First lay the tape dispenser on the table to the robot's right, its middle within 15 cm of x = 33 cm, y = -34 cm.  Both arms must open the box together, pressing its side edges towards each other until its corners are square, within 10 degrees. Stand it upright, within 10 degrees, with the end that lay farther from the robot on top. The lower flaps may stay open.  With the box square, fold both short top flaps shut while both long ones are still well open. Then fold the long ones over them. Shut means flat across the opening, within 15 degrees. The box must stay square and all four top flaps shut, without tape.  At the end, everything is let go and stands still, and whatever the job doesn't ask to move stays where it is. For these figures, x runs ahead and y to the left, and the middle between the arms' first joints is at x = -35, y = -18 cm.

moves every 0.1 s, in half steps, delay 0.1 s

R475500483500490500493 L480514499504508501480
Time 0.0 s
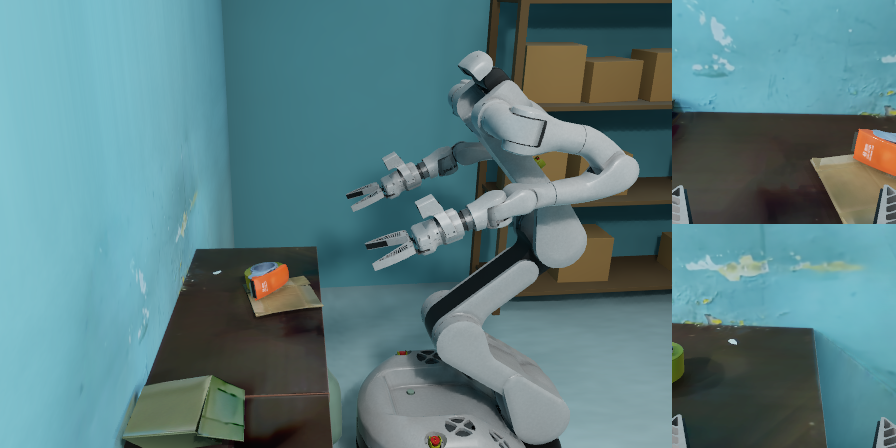C520 R508664765409539490489501599119e667611763 L519658639407535491489498599119e680608652

R450500467503482500493 L459526499510514504480
R438492459502480501500 L450530499510516504492
R436490458502480501492 L449528498510516504480
R433490458503478503492 L446528498512516505480
R435490459503478503500 L449528498512516505492
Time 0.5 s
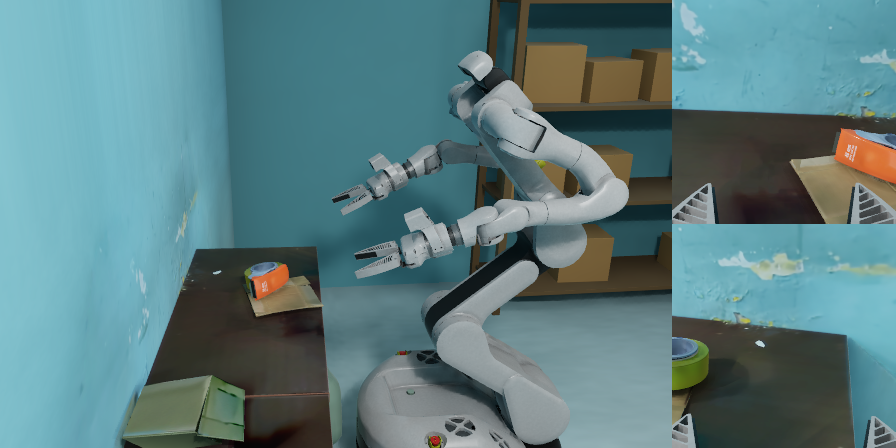C520 R496665757412541477474499597106e656628770 L509665639406533505502489599081e673621646

R435492459502478501492 L447528496510516504480
R433494458502478501492 L444530497511516502480
R436492460503480503500 L447528496510514501492
R438494462504480501493 L447530496510512498481
R438496459504480498493 L446530498511510494481
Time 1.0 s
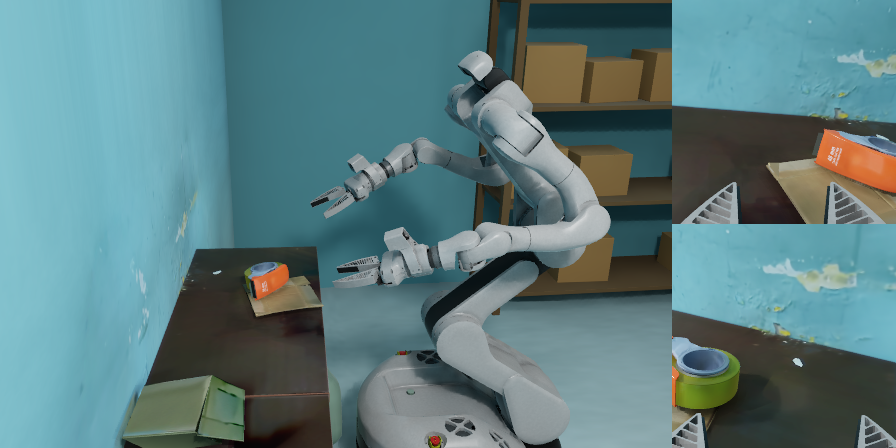C520 R481664747417541462456496590094e633646781 L497673638407531521515479597050e659634635

R439496457505482497500 L449528498509508492492
R439498455505482494493 L453524499508504488487
R440502453507482492493 L456524502509502484487
R440500459508484494500 L460522503507500482494
R443502456508486491495 L466518502506498481494
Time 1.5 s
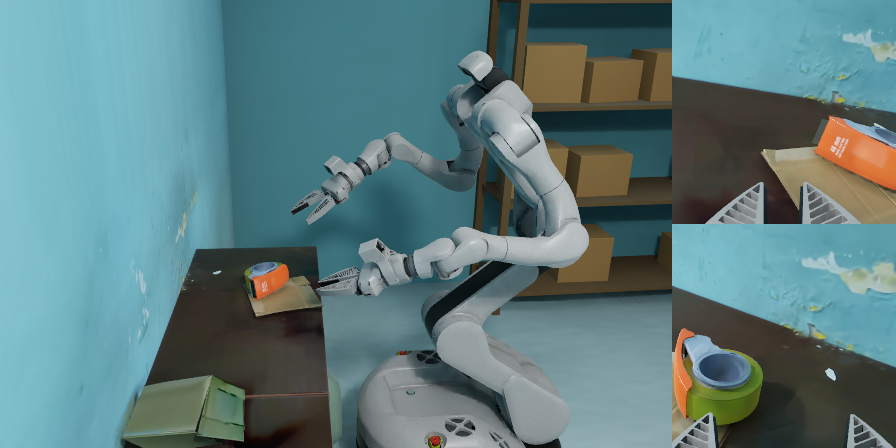C520 R467667736427548451442495582082e604654789 L486681638412539528516469594021e644643627

R444508454509488487495 L472516505504496480494
R446506458511488488500 L475510507502496483500
R447508457513492485500e362476497 L475506510503496481494
R450514454516494479500 L474508509504494480494
R454502473513498485500 L478500507502496486500
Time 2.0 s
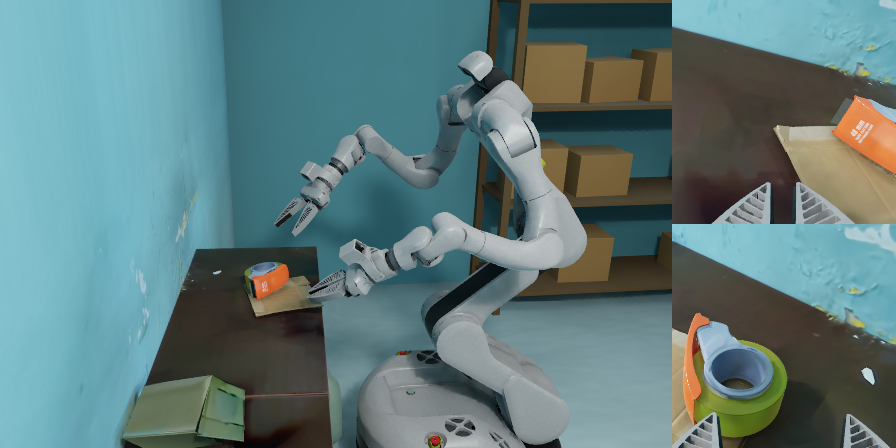C520 R457673722441563449433498574078e573651790 L480687639420554526506464593011e629648624

R450502488516500488494e379426538 L479500508502496486500e436514497
R455510482517500486494 L481504510503494481500e438504480
R448500489515502489500 L483508504502496483500
R460488497510502495500 L488506495499498492500
R470490495507500495500e452460498 L490506494498498493490
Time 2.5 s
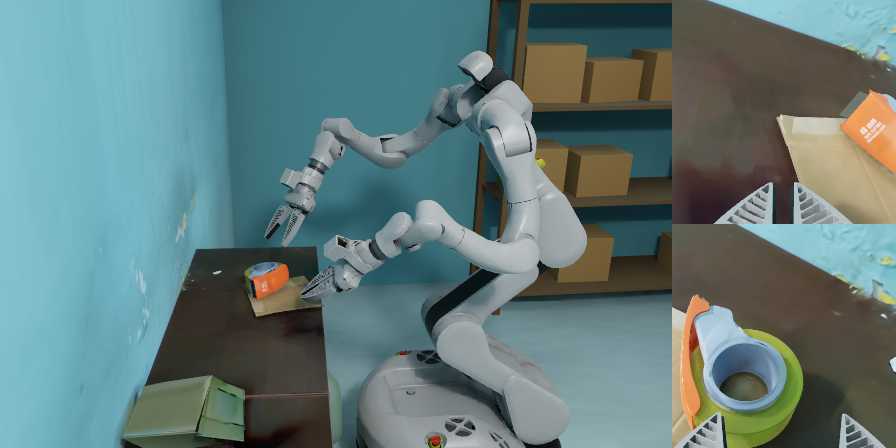C520 R450677714452576456432499573072e546637794 L476688641427564524497462592009e614651621

R482502487507498492500e454462492 L492506503501498490490e475486468
R474494488507500495500 L493506496499498492500
R478494486504500495500 L491504492500496494500
R486498488504500495500 L493504502500498494500
R492500491 L494504500500500494500e486486477
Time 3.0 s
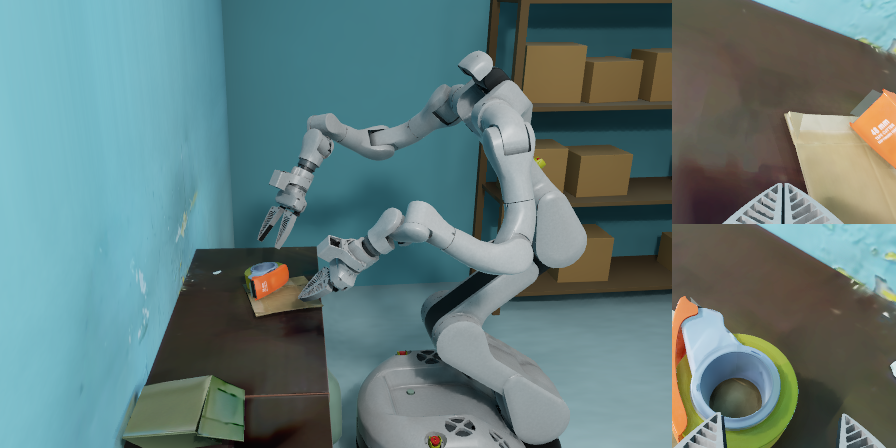C520 R445679712457581460431500572072e536629791 L474689641431569523492462592000e609649617

R491498492503500497500e478472504 L496502499e490484472
R494502492504498495500e476468506 L494502492500498497500
R477490499 L496502499501498496500
R485492492501500498500 L496502502e491482474
R495498493e487482502 Le499480470
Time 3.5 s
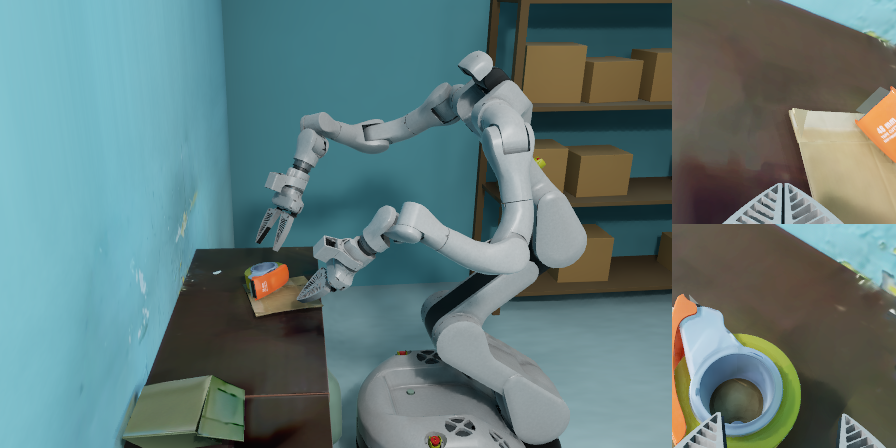C520 R444680710460584462431500572072e532624791 L473690641433571523490461592000e606647614

R498498499e492486509 L501504490
R490490502
R494494500
R497496497
hold
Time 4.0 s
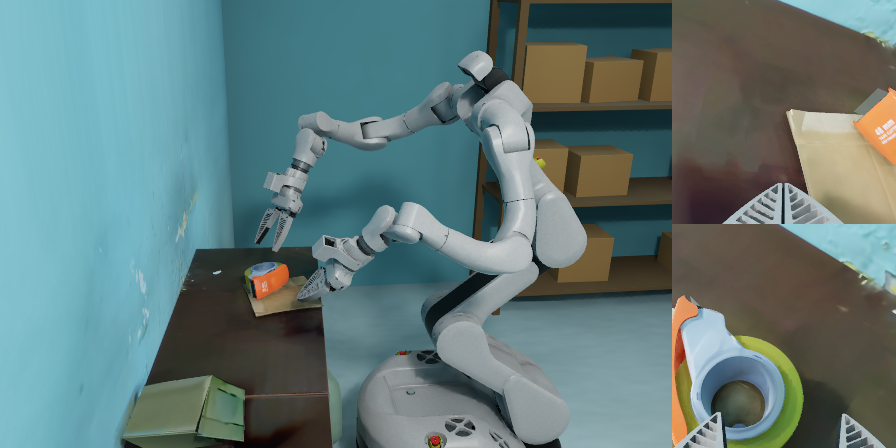C520 R444680709461584462430500572072e530622790 L473690641433571523490462592000e606645611

hold
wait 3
R483520486
R464536471
R467526474
R474522478e488484495
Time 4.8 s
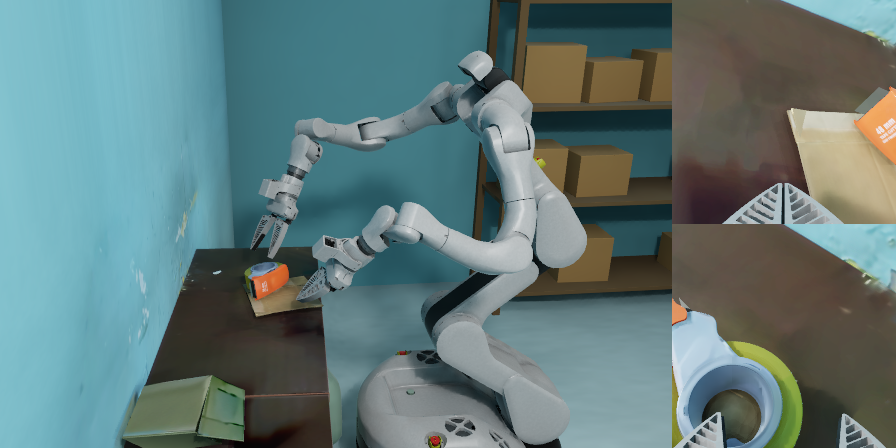C520 R440685706461584462430500572072e529622788 L473690641433571523490462592000e606645611

R480530483e490484499
R475518489
R482512493
R492516493
R494518495
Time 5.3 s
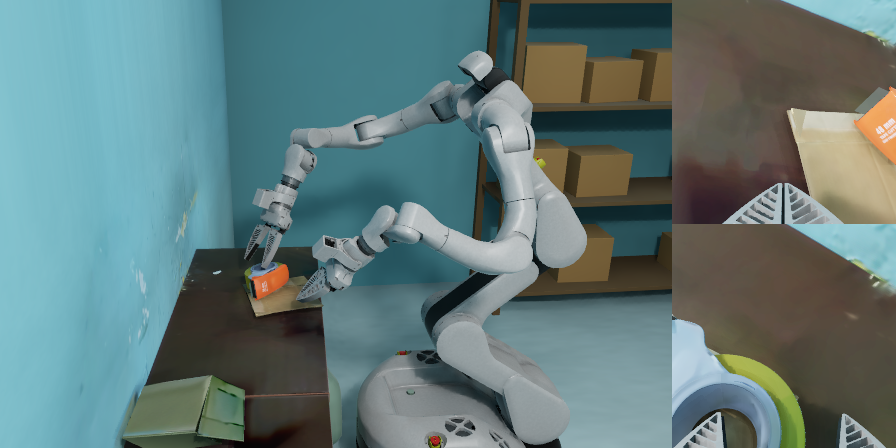C520 R436691703461584462430500572072e527620786 L473690641433571523490462592000e606645611

R495518496
R497516497e498492506
R498514499e498492506
R489502501
R493506499
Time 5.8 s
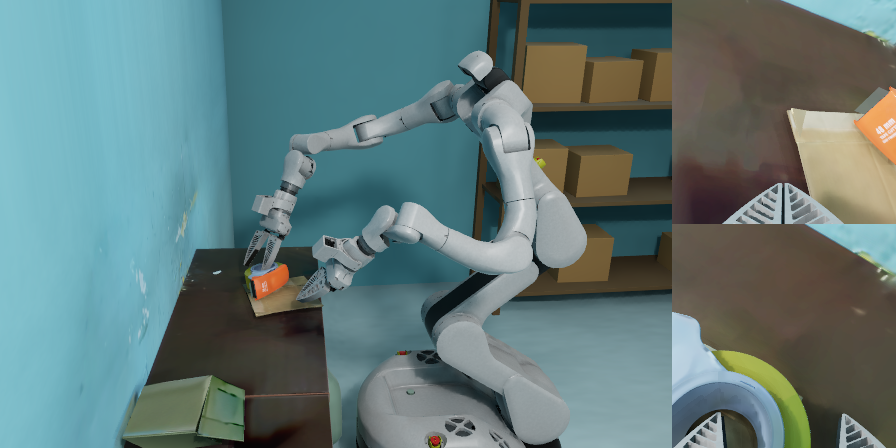C520 R435695702461584462430500572072e527620785 L473690641433571523490462592000e606645611

R497510497
R497510497
R498506499500500500460
R500502500500500500460
R502502501500500500460
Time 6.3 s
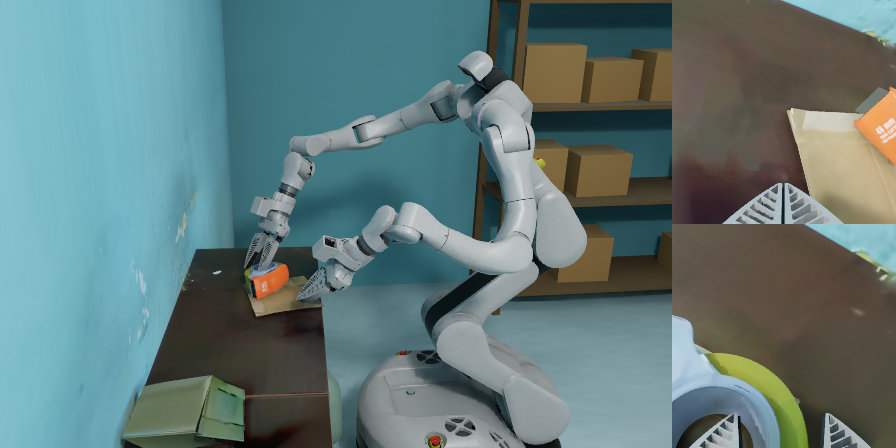C520 R434697701461584462431500572044e527620785 L473690641433571523490462592000e606645611

R502502501500500500464
R502502501500500500464
R502502501500500500464
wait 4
R500464503
R499426504
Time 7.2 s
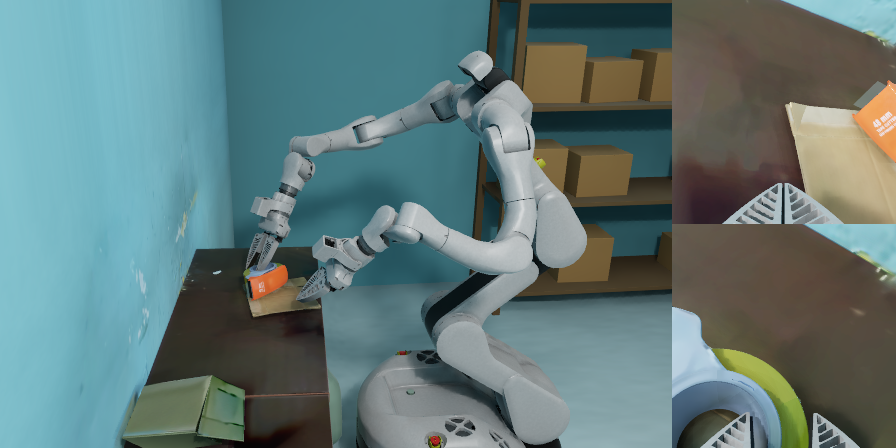C520 R435696701461584462431500572036e527620785 L473690641433571523490462592000e606645611

R482424524
R469448547503502503490
R470464553
R467476556503504503490
R465486565
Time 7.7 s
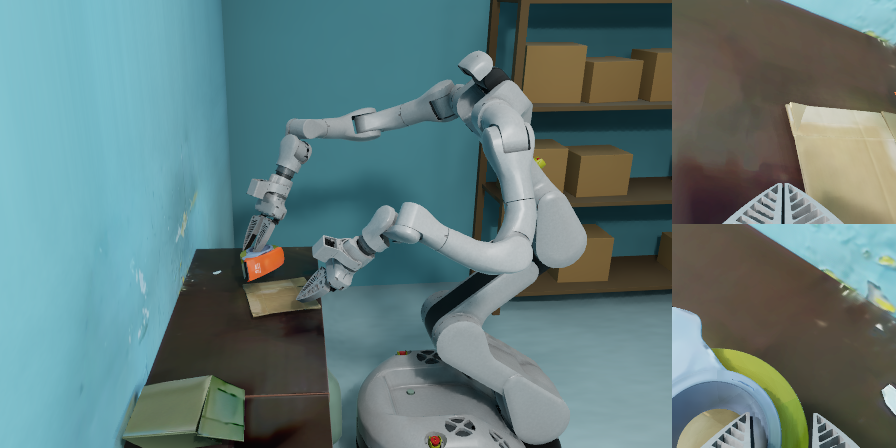C520 R431684710460584464431499573036e525614789 L473690641433571523490462592000e606645611

R464492569502504501490e498470533
R461488566503504503490e498470530
R456480565502504504490
R456482565502504504490
R471488539
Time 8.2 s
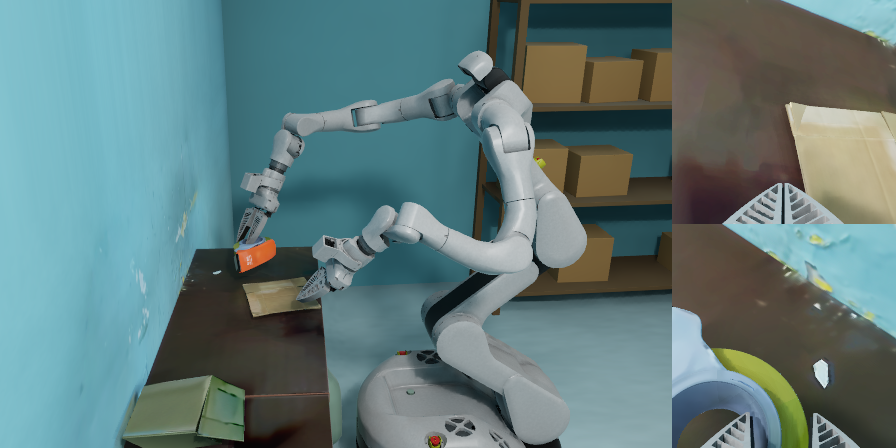C520 R424685727459585468433496575036e525609795 L473690641433571523490462592000e606645611

R473488537
R469490550500502503490
R459488568503506503490
R462500562
R464508553502504504490
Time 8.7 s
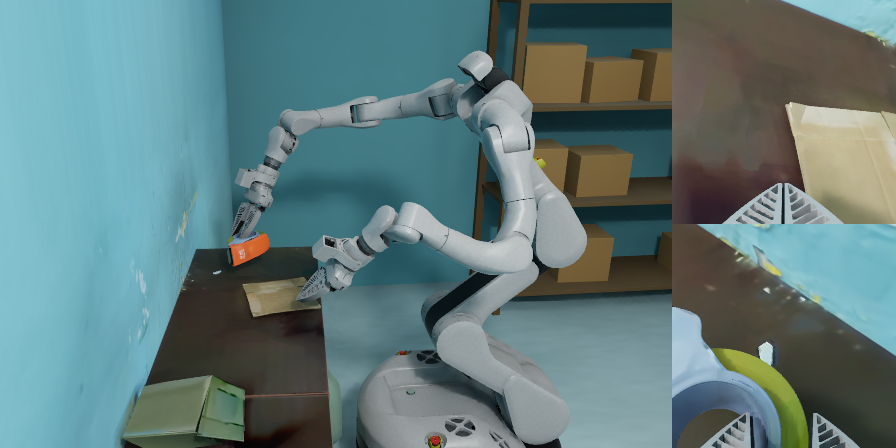C520 R417685741458586470435495576036e525606798 L473690641433571523490462592000e606645611

R469510545
R480506525
R489514512
R493518499
R497524497
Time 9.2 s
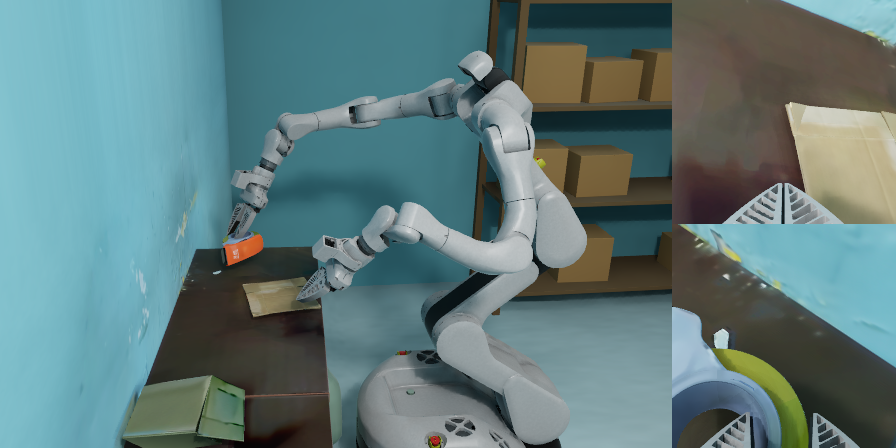C520 R412689750456585472437493577036e525606798 L473690641433571523490462592000e606645611

R498522496
R498516496
R500514497
R500510497
R498510496
